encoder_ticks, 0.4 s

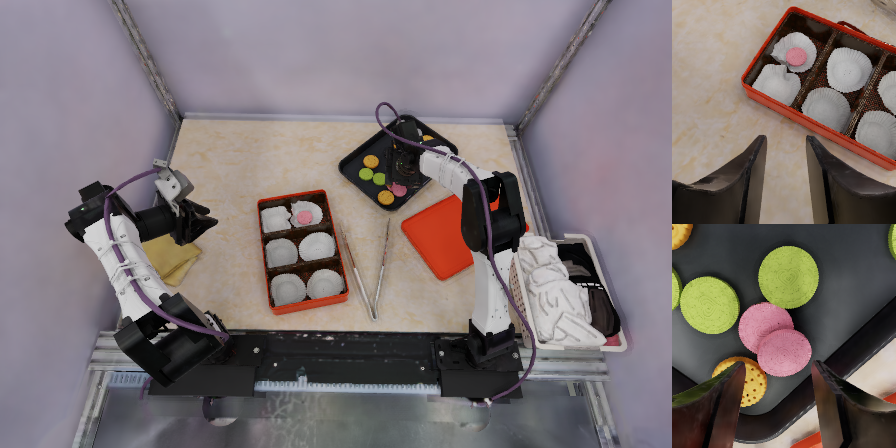R joints 21 125 97 -34 12 20, 478 -148 47, 48 -2 -88, -5 -100 0, 50. L joints 39 68 65 -81 68 84, 236 313 253, 62 -69 -38, -75 -67 -1, 29. Camera -149 42 932, 48 0 -88, 2 -100 1
2287,3473,3152,1665,2181,2275,50,2496,2818,2792,1126,2819,3005,29

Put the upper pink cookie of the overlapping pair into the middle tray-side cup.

2282,3471,3154,1663,2183,2272,50,2496,2818,2792,1126,2819,3005,30
